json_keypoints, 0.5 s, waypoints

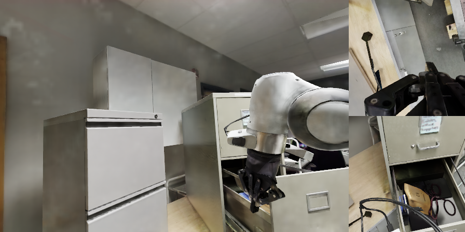R 264 52 375, 27 -11 -96, -90 33 -29, 0. Camera 56 522 591, 73 -68 8, -68 -73 -5
{"arm": {"points": [232.0, 65.4, 489.6, 273.4, 48.4, 377.8, 255.5, 55.1, 371.9]}}

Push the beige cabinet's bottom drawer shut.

{"arm": {"points": [141.5, -61.3, 499.2, 199.4, -97.1, 399.9, 184.3, -87.8, 389.8]}}
